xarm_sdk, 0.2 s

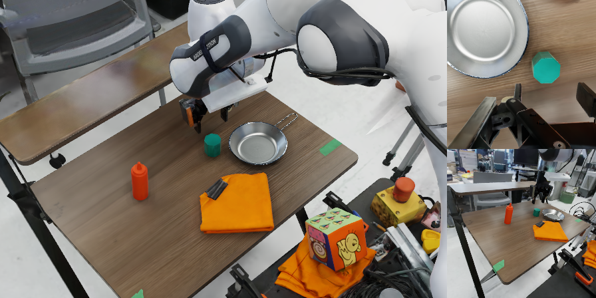R 672 -52 83, 3 -1 -100, 13 99 0, 66. Camera -71 518 1030, 52 -42 -74, -63 -77 0
arm.set_servo_cartesian([672.5, -51.6, 83.2, -179.7, 2.0, 172.8])
arm.set_gripper_position(640)

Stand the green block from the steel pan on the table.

arm.set_servo_cartesian([660.2, -53.0, 90.0, -180.1, 0.6, 173.8])
arm.set_gripper_position(636)
